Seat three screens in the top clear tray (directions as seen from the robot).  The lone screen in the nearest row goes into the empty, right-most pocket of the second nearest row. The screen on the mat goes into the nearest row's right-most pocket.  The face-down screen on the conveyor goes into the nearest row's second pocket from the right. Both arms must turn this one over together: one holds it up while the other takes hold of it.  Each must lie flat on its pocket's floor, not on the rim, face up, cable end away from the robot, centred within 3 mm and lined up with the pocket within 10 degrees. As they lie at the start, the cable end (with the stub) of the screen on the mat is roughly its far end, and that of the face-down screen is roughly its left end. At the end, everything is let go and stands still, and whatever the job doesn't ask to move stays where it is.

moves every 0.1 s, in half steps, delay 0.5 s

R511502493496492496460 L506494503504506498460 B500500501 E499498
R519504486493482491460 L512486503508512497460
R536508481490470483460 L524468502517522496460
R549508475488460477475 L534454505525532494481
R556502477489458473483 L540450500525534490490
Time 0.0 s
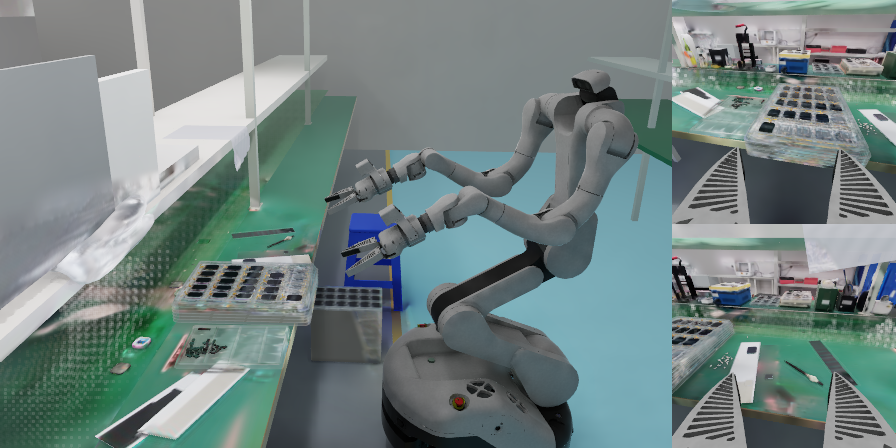C520 R492671758409541493491498600119e650652761 L506677642412546493491498600119e663652645 E500527

R558500482489458471500 L540452498521534486500
R560494482491460467500 L540458498520532482500
R564492480495460465500 L541460494518530478500
R568480479500462464500 L539470494511524471500
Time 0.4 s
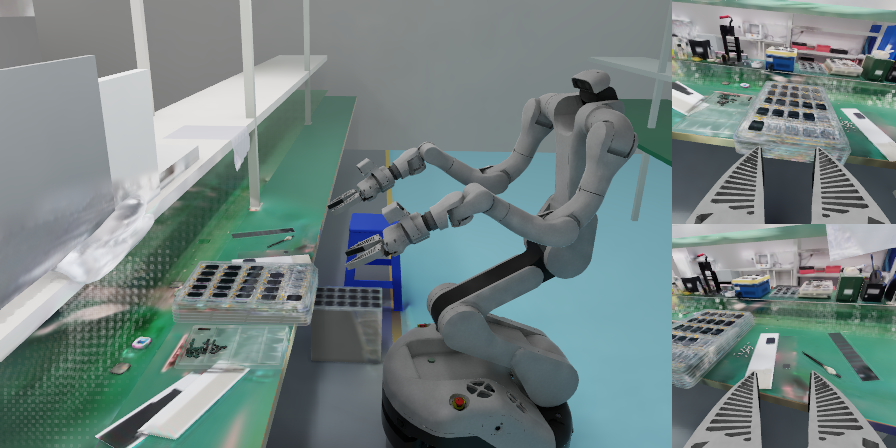C520 R498672752416548475474506596060e647651769 L510673645413548509504488599062e663650638 E500527

R568474485504466464500 L535480491503520466500
R568460483508470463500 L527492491494510463500
R568452481512472461500 L523506466482498460500e452306435
R557436498523482466500 L522518462472488457500e443314468
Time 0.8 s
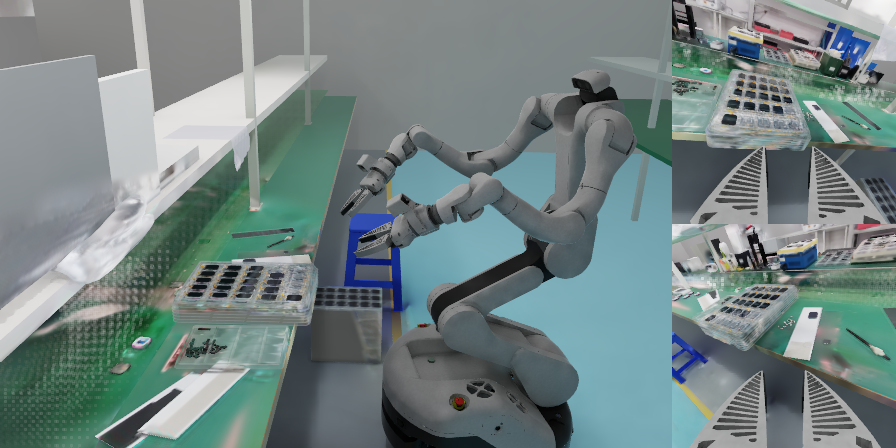C520 R512674744441561447449523583049e637642786 L519664648425553539526469592056e659638621 E500527

R558420486527486469500e429304507 L517524453466482456500e432326499
R560424480539494474500e438288478 L513526451460474462500e431368523
R563422470549498477500e446276438 L505522452457470468500e434412542
R552444463555508491500e462314440 L510530465456466476500e450462541
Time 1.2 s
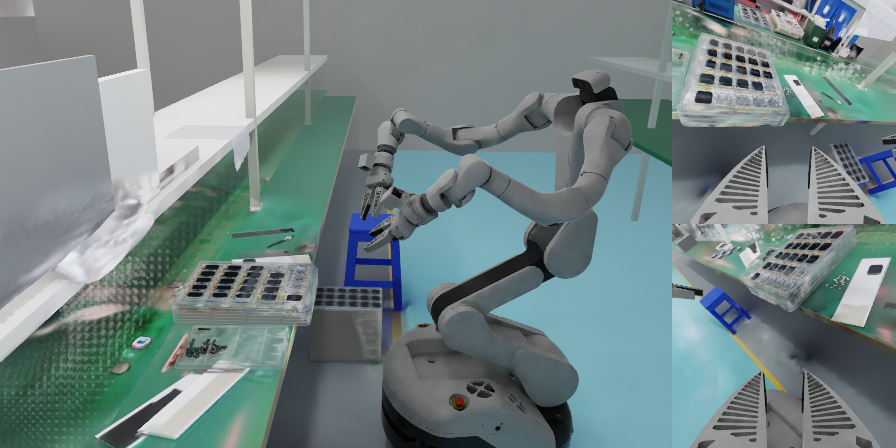C520 R532674734479575437437539567049e623623797 L526664653444566550531461586056e651616608 E500527

R536466457560518508500e479340446 L518540482456464482500e460490540
R520518456552526527500e500380498 L528544485457460492500e489474505
R507560448546534543500e511420527 L540544486460456500500e503436486
R495598451531540555500e522474558 L540516478472458517500
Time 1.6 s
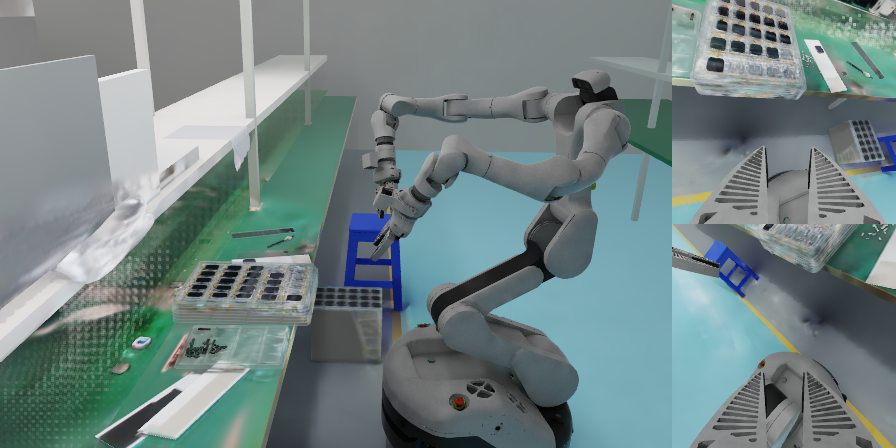C520 R547670728503585448439542566049e613598798 L529671651458584534517470594056e641595607 E500527

R490630459518544562500e527530569 L535490473483462532500e543412454
R500626476507540553500e526558561 L528478483493472533500e540436460
R512608479496530542500e524570547 L517470492499480530500e533456471
R517564486494516521500e516550526 L498468496500492518500
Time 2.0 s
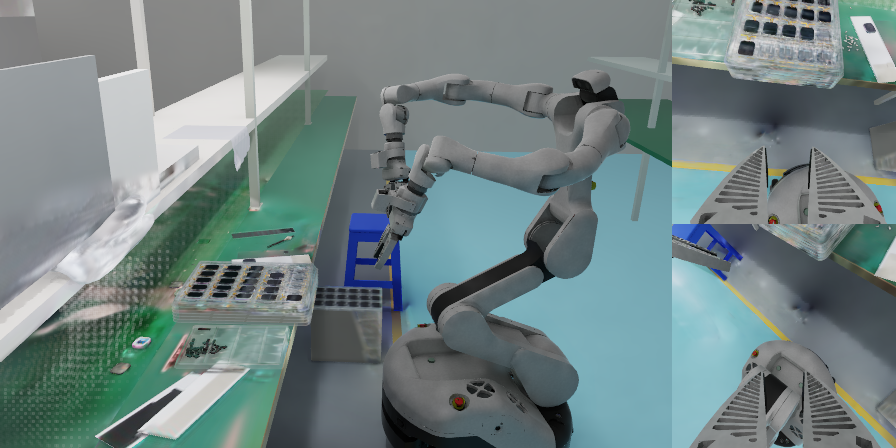C520 R551668719498593464438528574049e610582794 L532679649461592506497493600056e637589610 E500527

R515524489496506504500 L492478497501498508500
R496500498 L496494498
hold
R498498498
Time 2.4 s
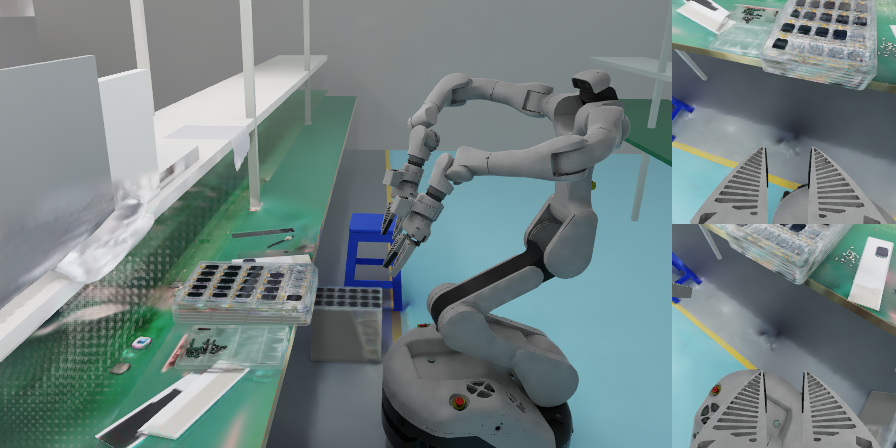C520 R545684711462589475446501584049e612583801 L540683646449585487478502597056e641578605 E500527

R498498498
hold
B505500498
B510501497
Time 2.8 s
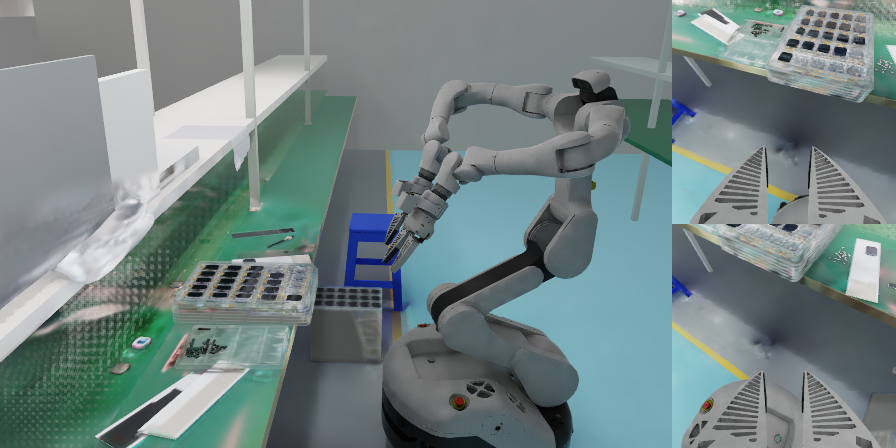C520 R548690710457587475451500587049e614588804 L540679646445582486475500597056e643575603 E500527

B515502495
B519502495
B521503494
B522503494
B522504494
B522504494
B522504494
B522504493
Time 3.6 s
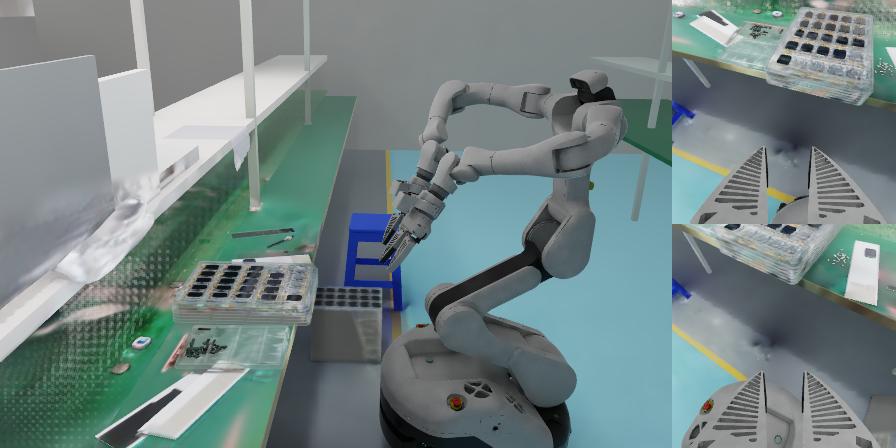C520 R545690710456586475451500587049e612588804 L537679646445582486476500597056e640575603 E500527

B522504493
B522504493
B523504494
B523504494
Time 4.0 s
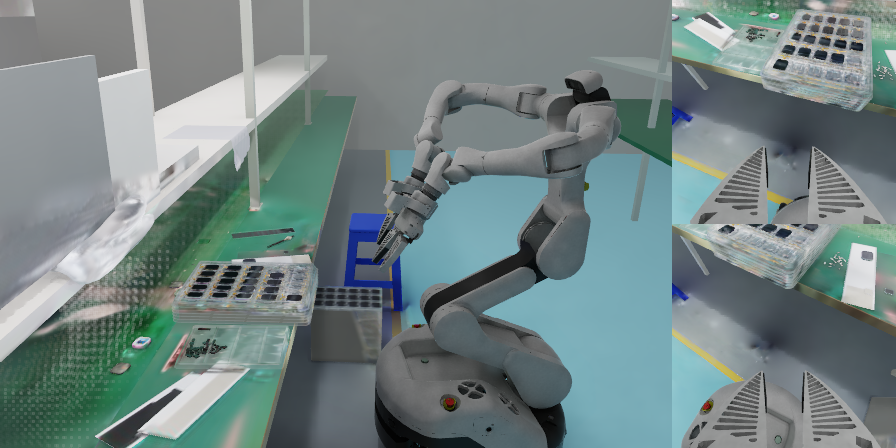C520 R540690710456586476452500588049e608588803 L531679646444582487477500597056e634575602 E500527

B523504494
B522504494
B522504494
B522504493
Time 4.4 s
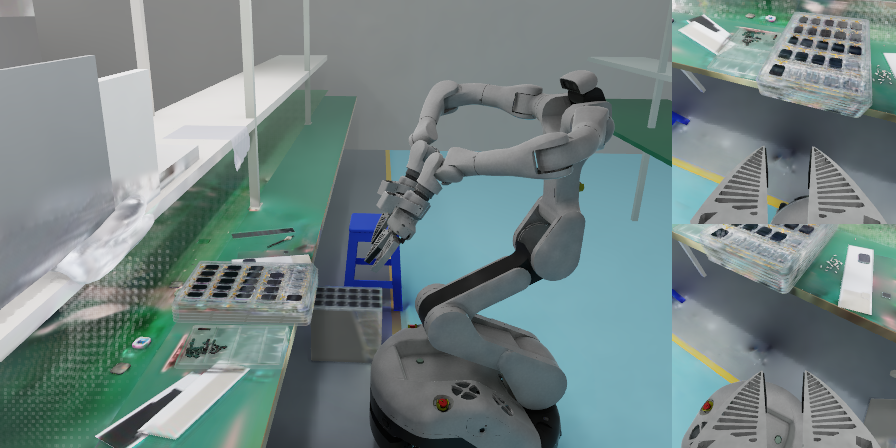C520 R536690710456586476453500588049e604588802 L525679646444582487478500598056e628575601 E500527

B522504493
B522504493
B522504494
B522504494
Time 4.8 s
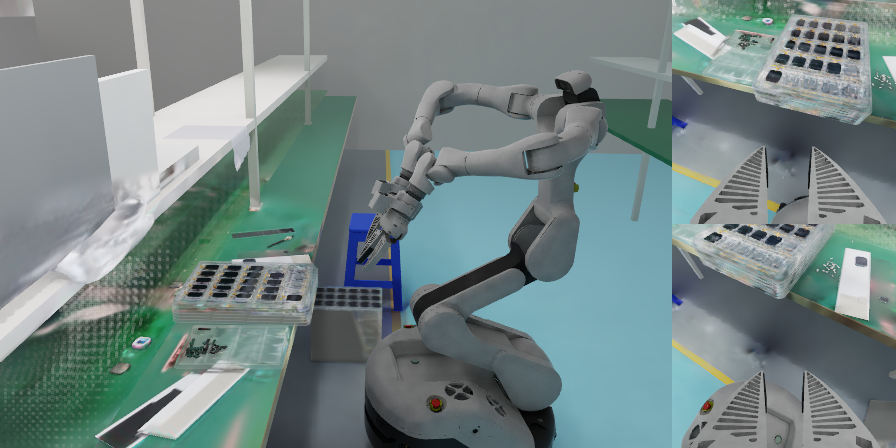C520 R531690710455586477454500589049e601588801 L520679646444582488479500598056e622575600 E500527

B522503494
B523503494
B523504493
B523504493
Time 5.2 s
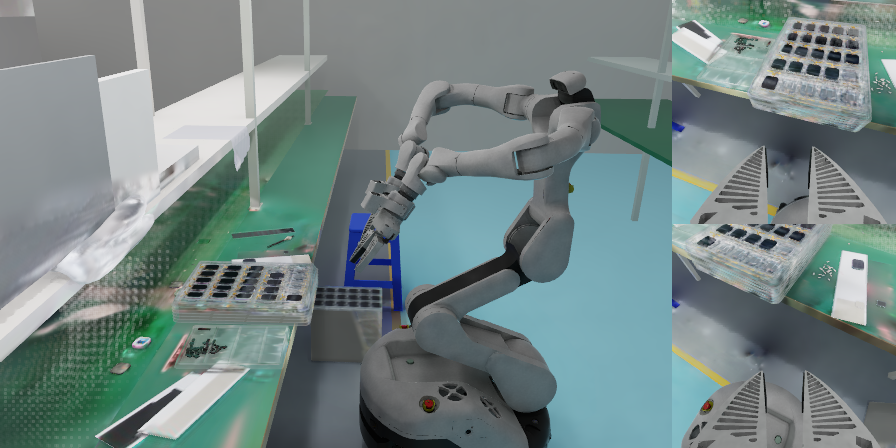C520 R526690710455586478456500590049e597588800 L514679647444582489480500598056e616575599 E500527

B522504493
B522504494
B522504494
B522504494
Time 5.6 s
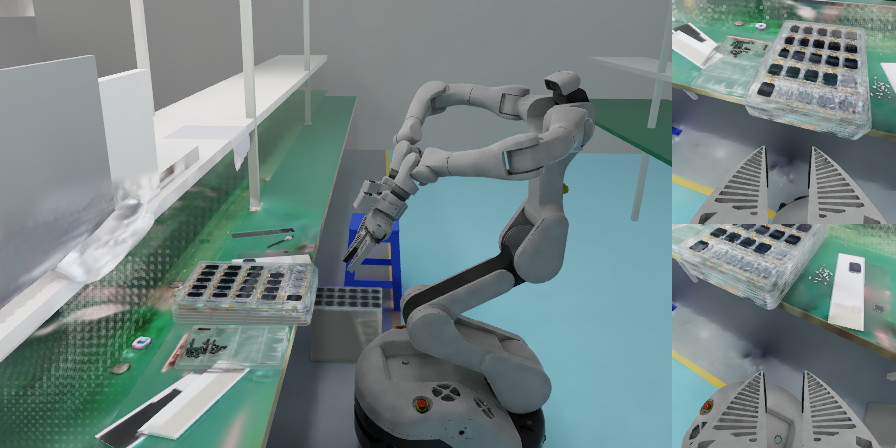C520 R521690710455586478457500590049e593588800 L509679647444582489482500598056e609575598 E500527

B522504494
B522504493
B522504493
B522504493
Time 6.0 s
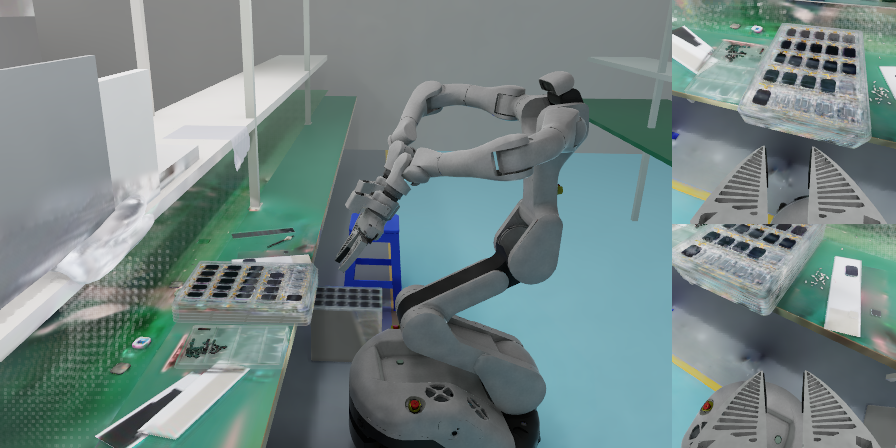C520 R516690710454586479458500591049e590588799 L503679647444582490483500599056e603575597 E500527

B522504494
B523504494
B523504494
B523504494
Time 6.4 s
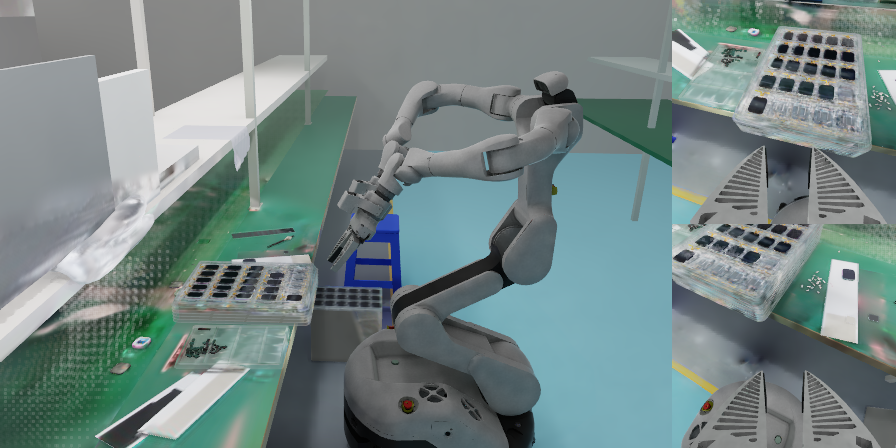C520 R511690711454586479459500591049e586588798 L497679648444582491484500599056e597575596 E500527

B522504493
B522504493
B522504493
B522504494
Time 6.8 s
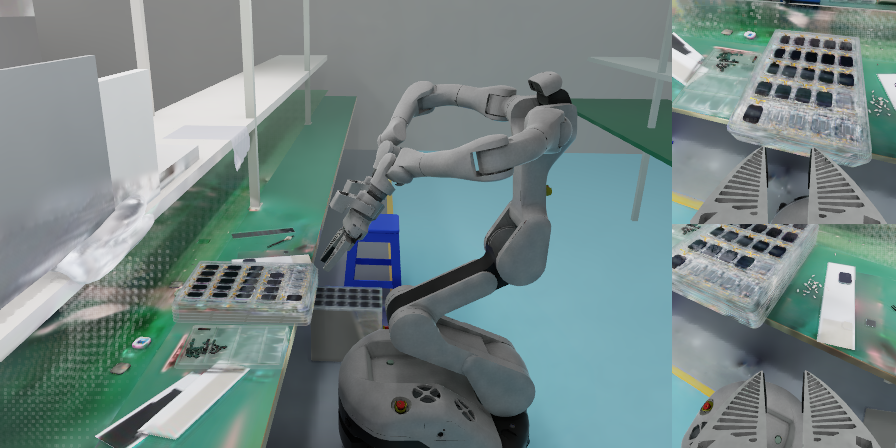C520 R506690711454586480460500592049e582588798 L492679648443582492485500599056e591575595 E500527

B522504494
B522504494
B522504494
B522504493
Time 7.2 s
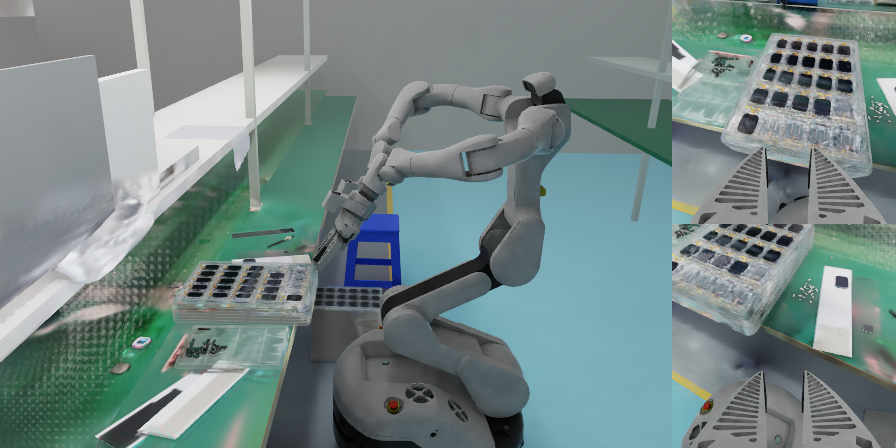C520 R502690711454586480461500592049e579588797 L487679649443582492486500599056e585575595 E500527

B522504493
B522504493
B522504494
B523504494
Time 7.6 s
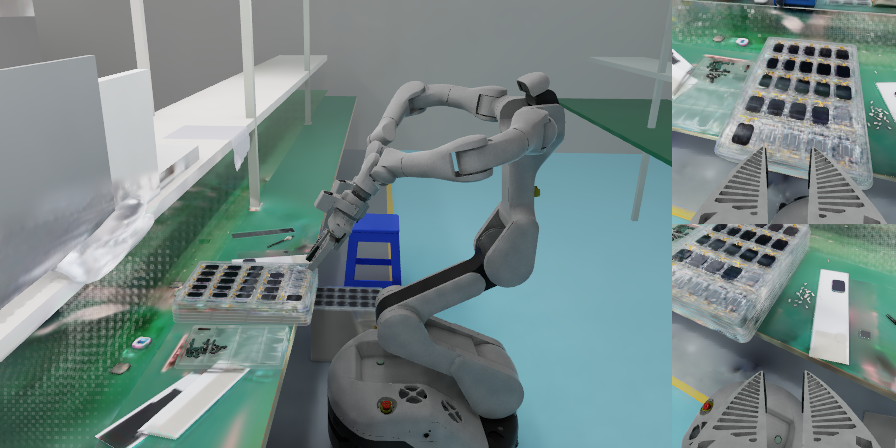C520 R497690712453586481462500593049e575588797 L480679650443582493488500599056e578575594 E500527

B523504494
B523504494
B522504493
B522504493
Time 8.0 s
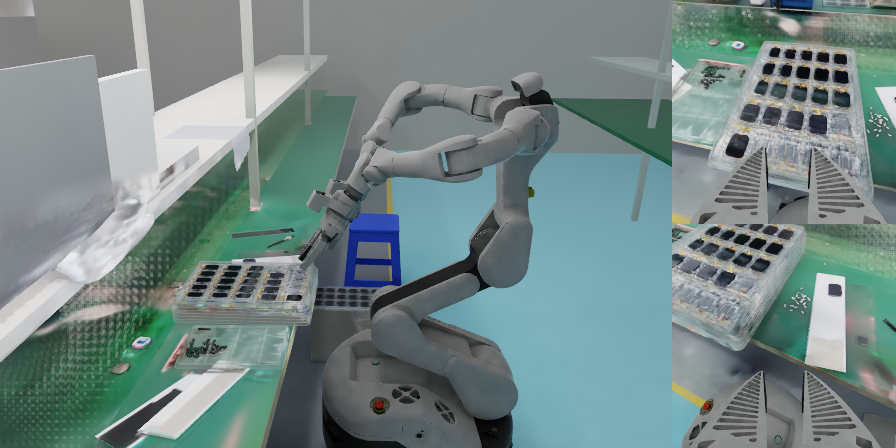C520 R492690713453586482463500593049e571588796 L475679650443582494489500599056e572575594 E500527

B522504493
B522503494
B522503494
B522503494
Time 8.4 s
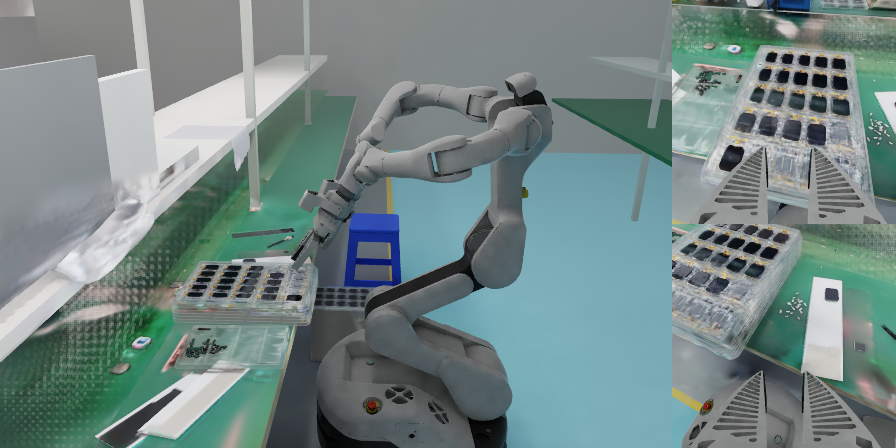C520 R487690713453586482465500594049e567588796 L469679651443582494490500600056e565575593 E500527

B522503494
B523503494
B523503493
B523503493
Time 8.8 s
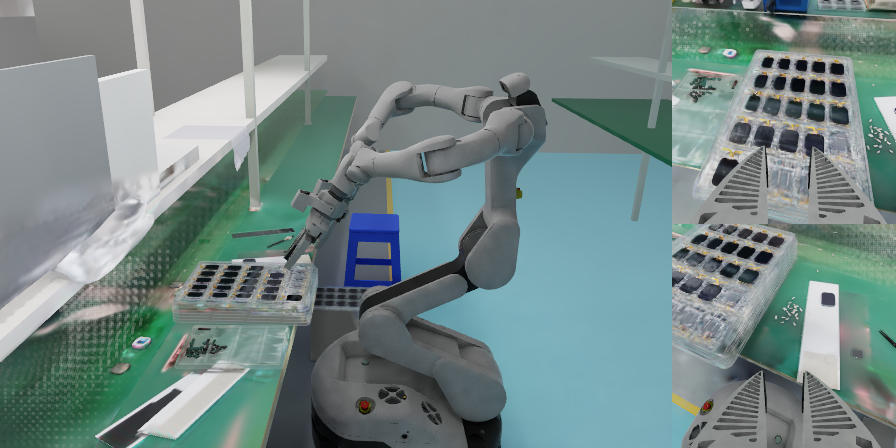C520 R482690714453586483466500594049e563588796 L464679652443582495492500600056e559575593 E500527

B523502494
B522502494
B522502494
B522502493
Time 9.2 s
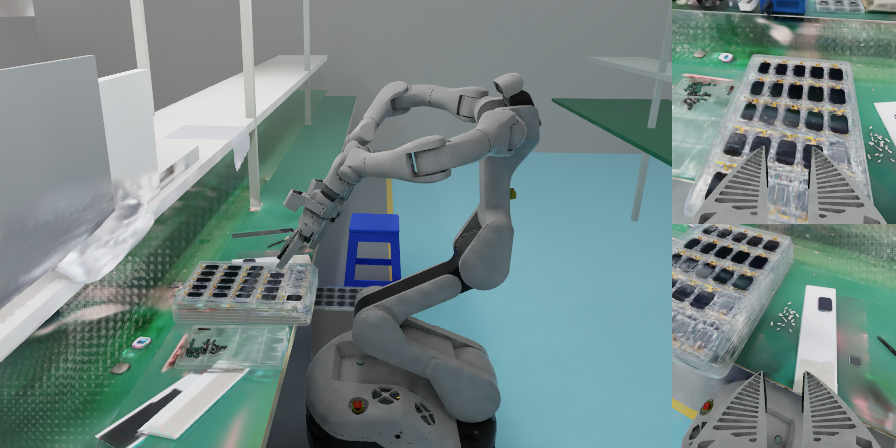C520 R478690714453586483467500594049e559588795 L458679653443582496493500600056e553575592 E500527

B522502493
B523502493
B523502494
B523502494
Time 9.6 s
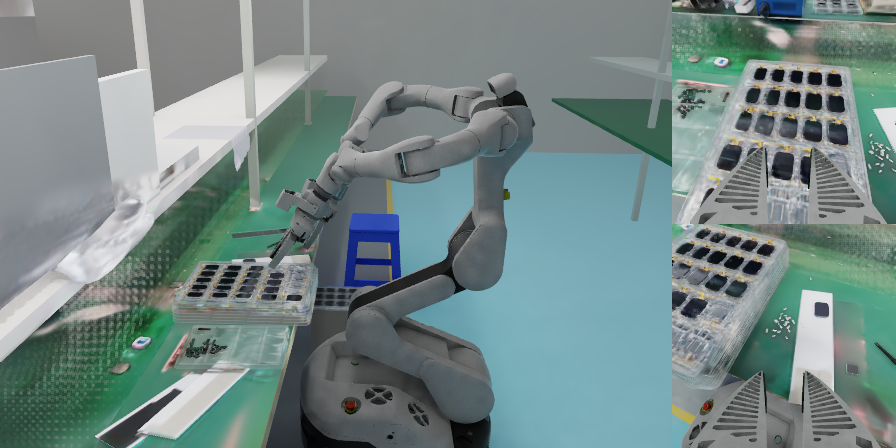C520 R473690715452586484468500595049e556588795 L453679654443582497494500600056e547575592 E500527

B523502494
B523502494
B522502494
B522502493
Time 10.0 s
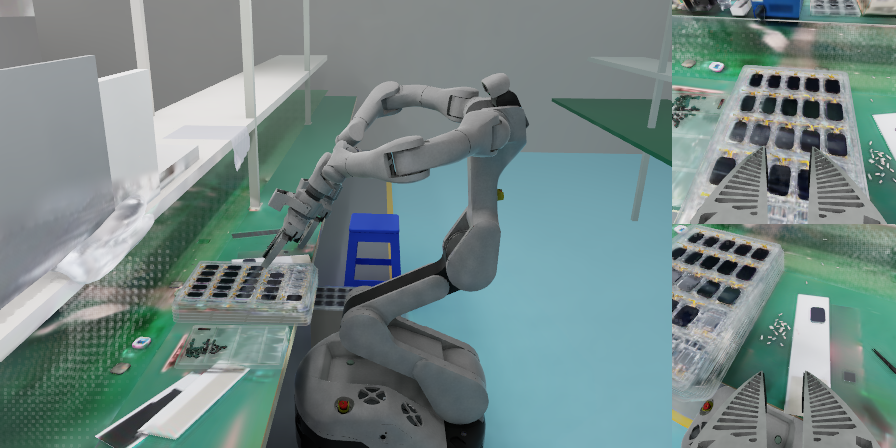C520 R468690716452586484469500595049e552588794 L447679655443582497495500600056e540575592 E500527

B522502493
B522502493
B523502494
B523502494
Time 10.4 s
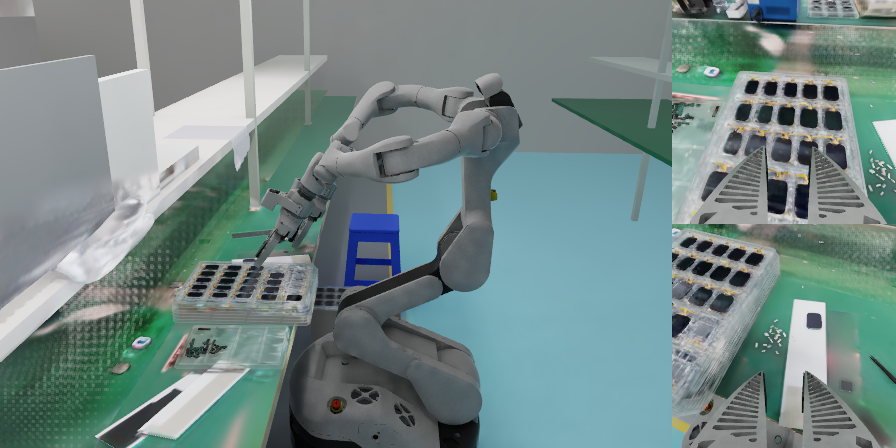C520 R463690716452586485470500596049e548588794 L441679656443582498496500600056e534575592 E500527

B523502494
B523502494
B523502493
B522502493
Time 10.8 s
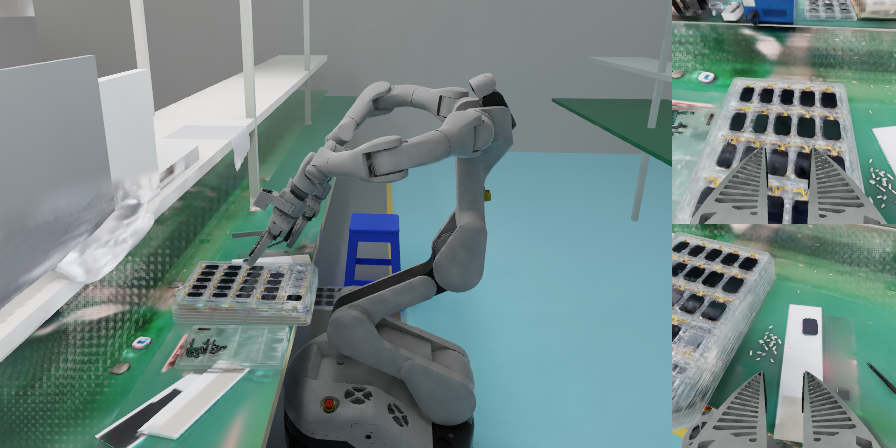C520 R458690717452586486472500596049e544588794 L436679657443582499498500600056e528575592 E500527

B522502493
B522502494
B522502494
B523502494
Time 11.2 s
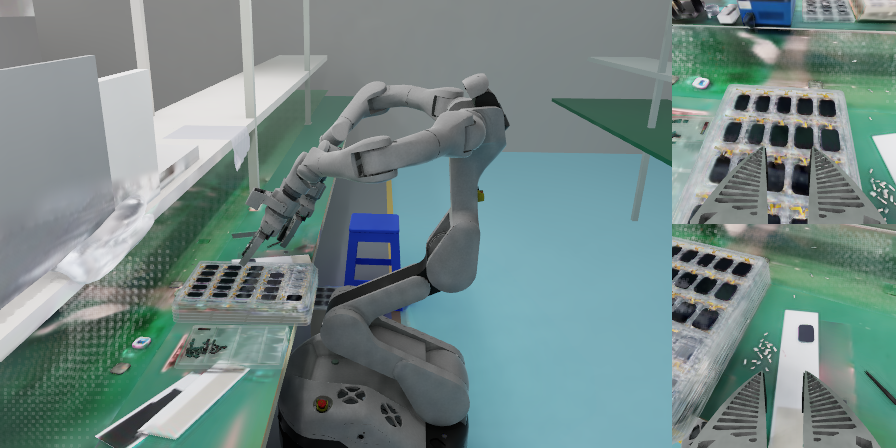C520 R454690718452586486473500596049e540588794 L431679658443582499499500600056e521575592 E500527

B523502494
B523502494
B523502493
B523502493
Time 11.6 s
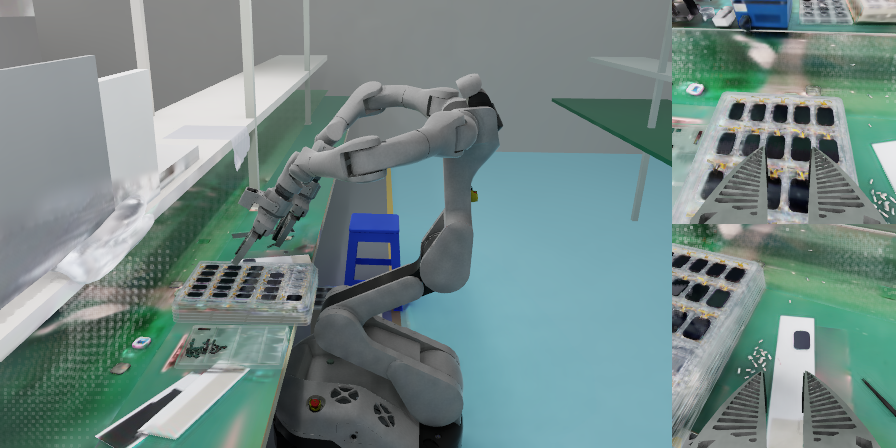C520 R449690720451586487474500597049e537588794 L425679660443582500500500600056e515575593 E500527

B522502493
B522502494
B522502494
B522503494
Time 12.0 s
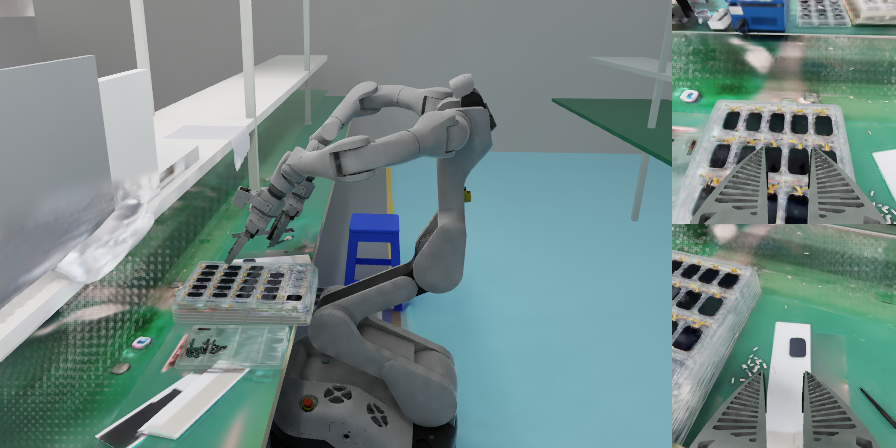C520 R444690721451586487475500597049e533588794 L420679661443582501501500600056e509575593 E500527

B523503494
B523503493
B523502493
B523502493
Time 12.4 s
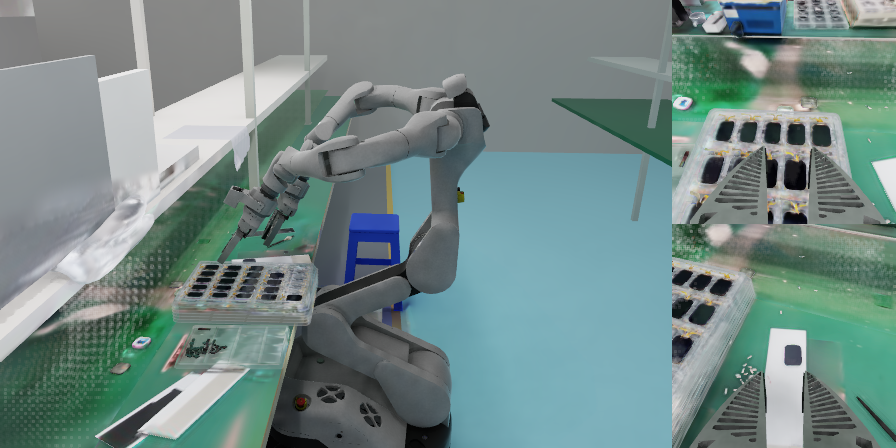C520 R440690722451586488476500597049e529588794 L414679663443582502503500600056e502576594 E500527

B523502494
B523502494
B518502496
B512501497
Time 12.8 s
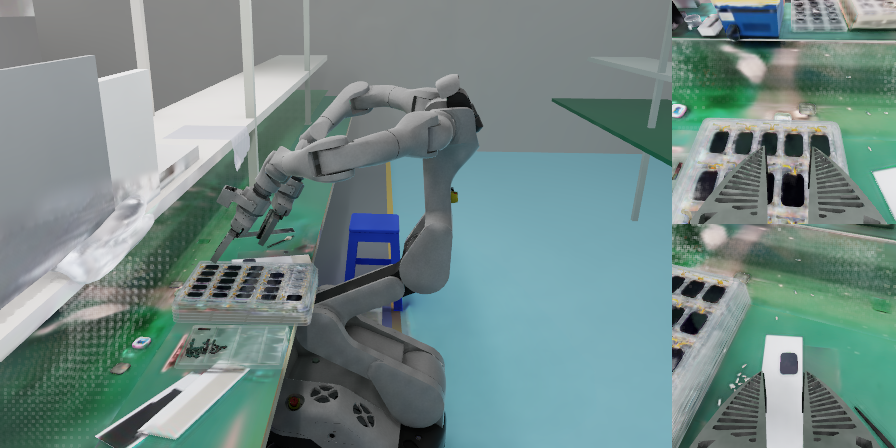C520 R435690723451586489478500597049e525588795 L409679664443582502504500600056e496576594 E500527

B508500498
hold
hold
hold
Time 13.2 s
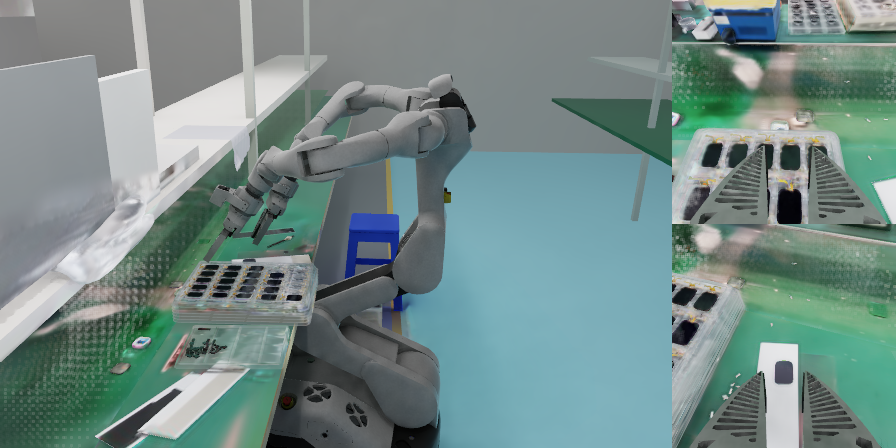C520 R431690724451586489479500598049e522588795 L404679666443582503505500600056e491576594 E500527

hold
hold
R498504498 L488506511
R498508498 L474514522
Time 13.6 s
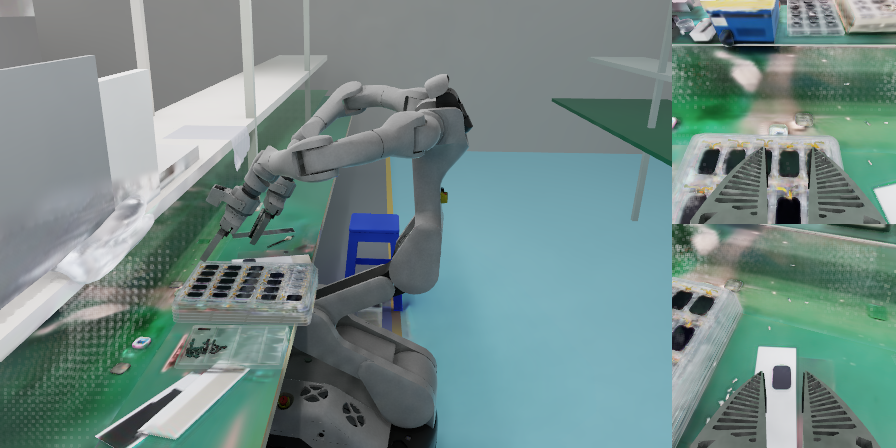C520 R428690725451586489479500598049e520588795 L401679667443582503505500600056e487576595 E500527

R493518497 L453526540500502500500
R489526496 L440534553498504502500e461502580
R489536494 L436550548e464508583
R491542496 L432548539
R493542495 L437564521
R493536495 L449580511
R495526497 L462568506
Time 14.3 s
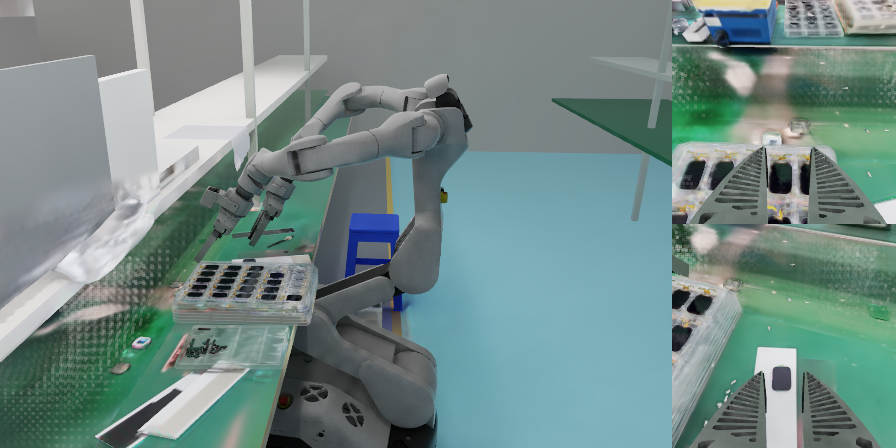C520 R428691725451586490479500598049e519589794 L396682670443582503505499600056e484577600 E500527

R498518498 L475552505
R498512498 L489528504
R500506500 L500512502
L502504502
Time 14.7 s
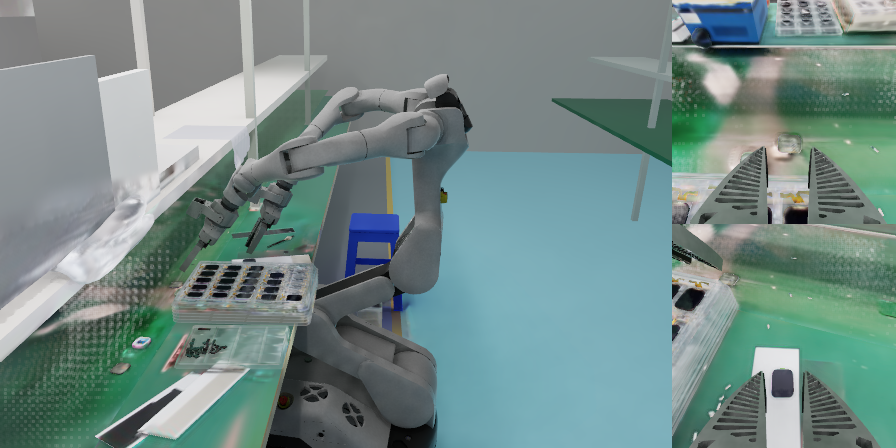C520 R425699724451586489479500598049e518593792 L381694677441581504506500600056e478581616 E500527

hold
hold
hold
hold
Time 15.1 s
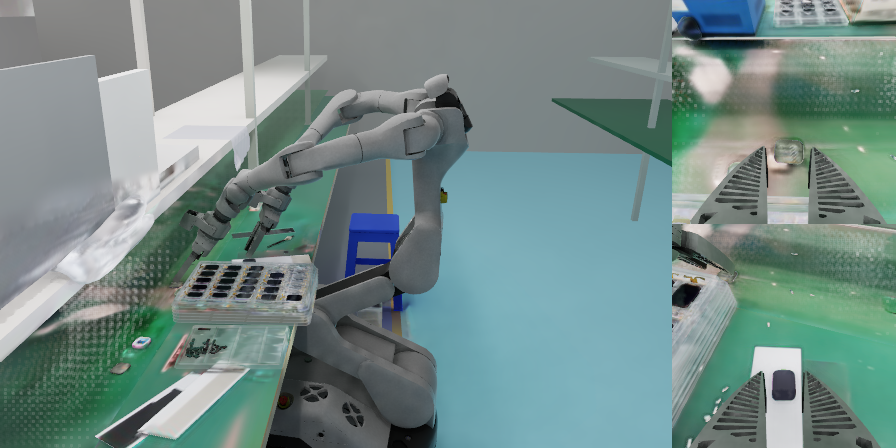C520 R424701723451586489479500598049e517595790 L376702678442581504506500600056e477586624 E500527

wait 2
R500508500 L494508501500502500500
R498516500 L490516500502504500500
R500514500 L494512499
R500514500 L494510499
R500514500 L492512502
R500516500 L492514502
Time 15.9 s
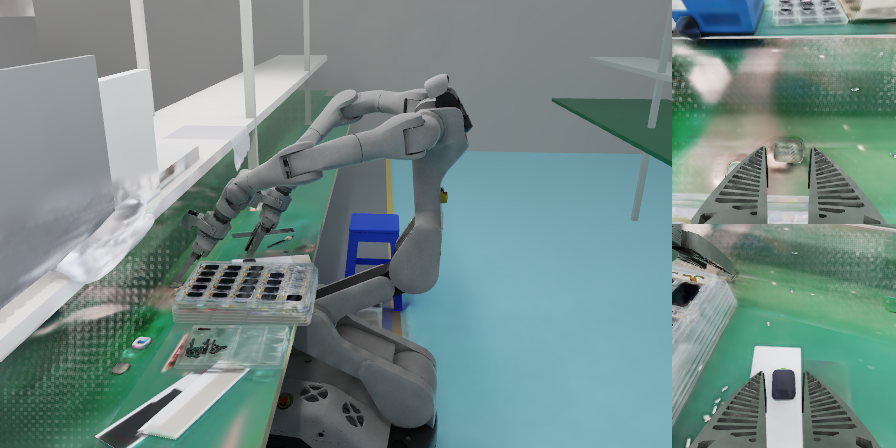C520 R424702723451586489479500598049e517595790 L376703678442581504507500600056e477586625 E500527

R500514500 L494512501500502500500
R500514500 L494510501
R500514500 L494510499
R500512500 L494510501
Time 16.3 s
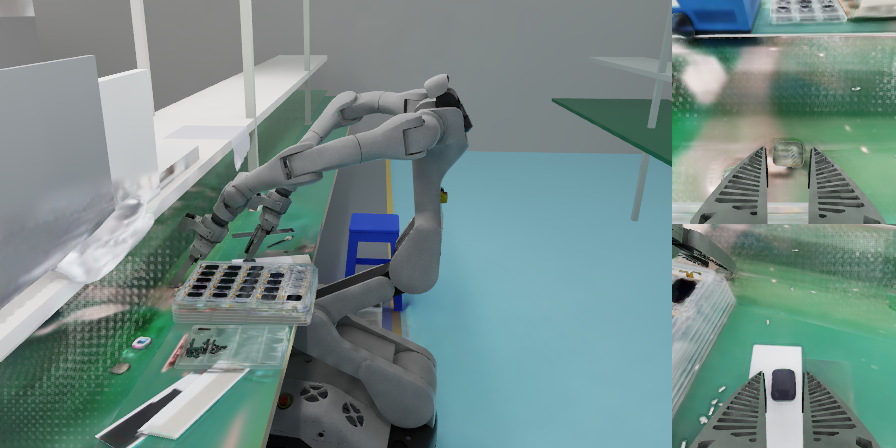C520 R424704723451586489479500598049e517596790 L374705678442581505508500600056e477587626 E500527

R502508500 L498506500
R500504500
hold
hold
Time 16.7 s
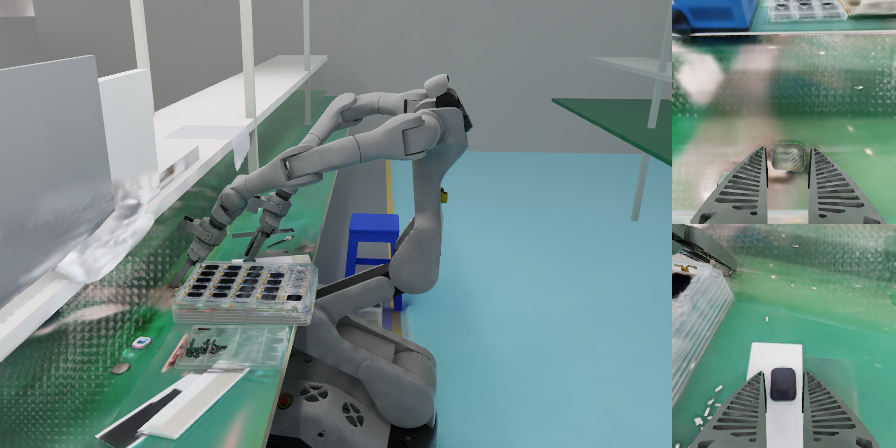C520 R424707723451586489479500598049e517598790 L373707678442581506509500600056e476589628 E500527

hold
L500504500
R502502500 L500504500
L502504500
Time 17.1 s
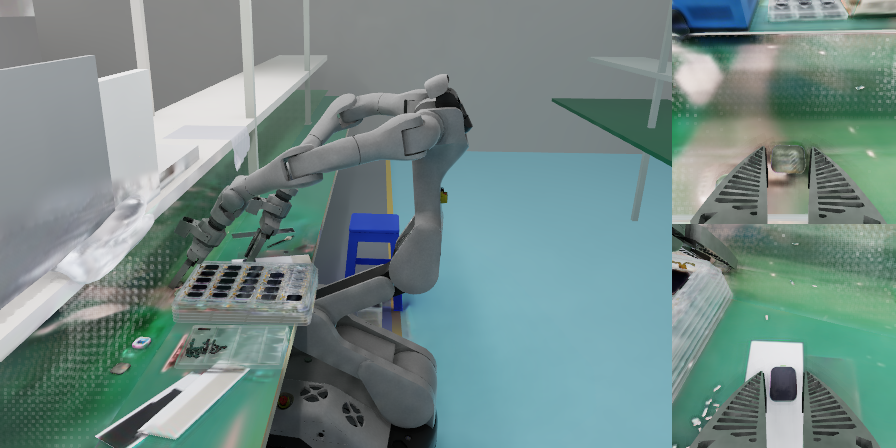C520 R424708723451586489479500598049e517598789 L372708678442581506509500600056e476589630 E500527

R500502500498500500477 L502504500500500500479
R500502500498500500477 L502504500500500500479
R502504502500500498489 L502504502500500500490
R504502499500500498494 L502504502500500500494
R504502499500500500493 L502504502500500500494
R502502500500500500493 L502504502500500500494
R502502500500500498504 L502504502500500500504
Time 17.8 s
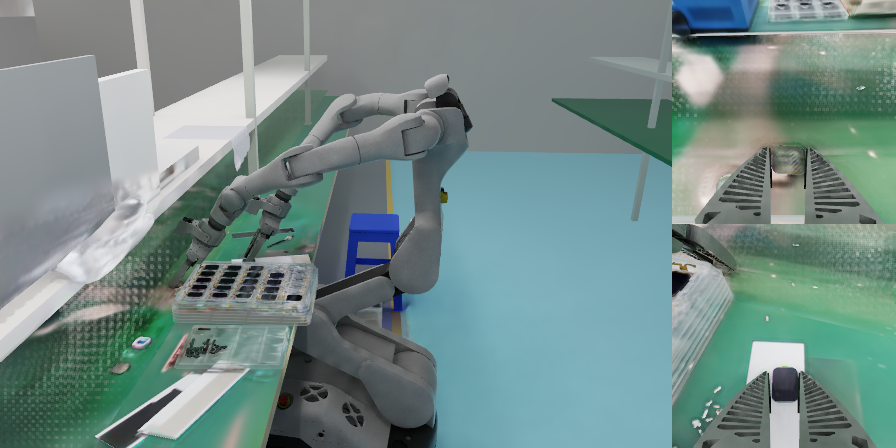C520 R424708723450586489479501598035e517598789 L372708678442581505509500600043e477589630 E500527

L502506502
R502502502500500500490 L502506502
L502504502
R500502502500500500504 L502504502
L502504502
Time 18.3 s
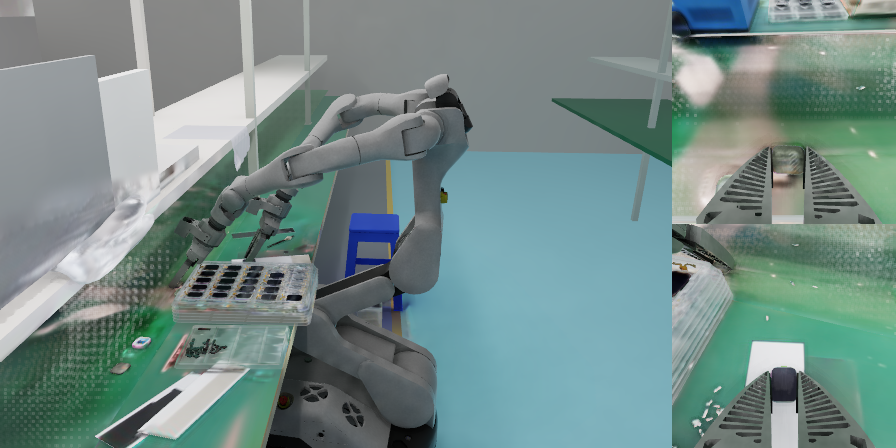C520 R424708723450586489479501598033e517598789 L372708678442581505509500600041e477589630 E500527

L502504502
L502504502
L502504502
L502504502
